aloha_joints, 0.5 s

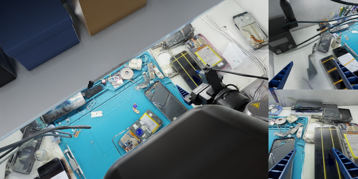R joints 44 -61 13 -135 40 29 -5, 270 -323 44, 82 3 -57, 5 -100 1, 89. L joints 29 25 54 -123 -86 -78 -37, 249 409 155, 76 -33 -56, -40 -91 -1, 101. Camera 138 0 793, 27 -18 -95, -56 -83 0
[0.509, 0.439, 0.948, -2.149, -1.493, -1.366, -0.650, 1.00, 0.764, -1.064, 0.223, -2.359, 0.702, 0.504, -0.089, 0.88]

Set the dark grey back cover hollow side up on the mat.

[0.509, 0.439, 0.948, -2.149, -1.493, -1.366, -0.650, 1.00, 0.577, -0.956, 0.545, -2.408, 0.731, 0.639, -0.316, 0.88]
